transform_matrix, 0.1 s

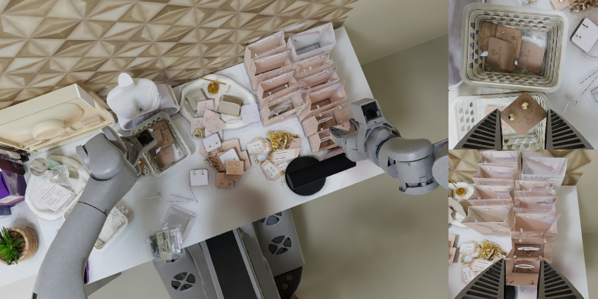R 468 -378 257, 38 0 -93, -1 -100 0, 44. L 577 147 103, -2 1 -100, -96 -28 1, 59. Camera 388 -42 1386, 11 -4 -99, -35 -94 0
right matrix: 0.927 -0.005 0.376 0.468 -0.006 -1.000 0.000 -0.378 0.376 -0.002 -0.927 0.257; gripper: 0.044
left matrix: 0.281 -0.959 -0.015 0.577 -0.960 -0.282 0.008 0.147 -0.012 0.012 -1.000 0.103; gripper: 0.059

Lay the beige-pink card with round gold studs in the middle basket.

right matrix: 0.928 -0.001 0.373 0.467 -0.003 -1.000 0.004 -0.376 0.373 -0.005 -0.928 0.257; gripper: 0.045
left matrix: 0.326 -0.945 0.001 0.592 -0.945 -0.326 -0.006 0.187 0.006 0.001 -1.000 0.098; gripper: 0.056
